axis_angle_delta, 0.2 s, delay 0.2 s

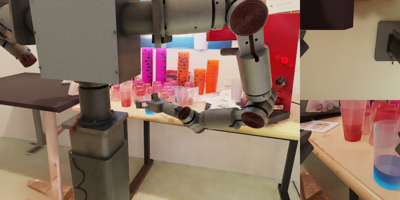R 361 -7 97, 64 76 -11, 76 -65 0, 82. L 308 471 184, -3 1 -100, 0 -100 -1, 82. Camera -682 -428 456, 89 33 -30, 34 -94 -1

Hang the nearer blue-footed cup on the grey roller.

right position: 3.9 -4.5 -1.0; rotation: 0.02 -0.11 -0.99 4.1
left position: 0.0 0.0 0.0
